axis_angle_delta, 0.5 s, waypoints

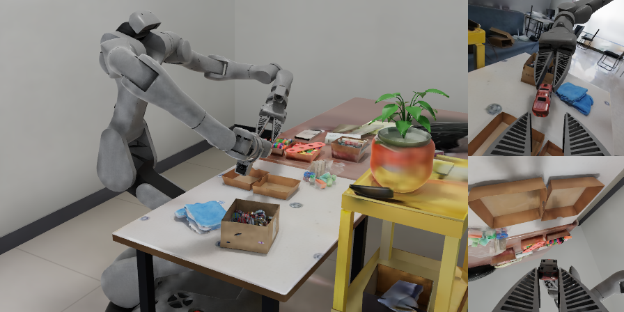R 439 14 182, -7 93 -35, -96 3 28, 27. L 417 111 186, 6 -90 -44, -94 -19 27, 46. Camera 965 -1730 818, -32 88 -34, 94 34 0

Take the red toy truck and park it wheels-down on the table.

right position: -0.1 0.6 -0.2; rotation: 0.24 -0.53 0.81 7.0; gripper: 2.0
left position: 1.0 0.1 0.8; rotation: -0.18 -0.79 -0.58 1.9; gripper: 4.6
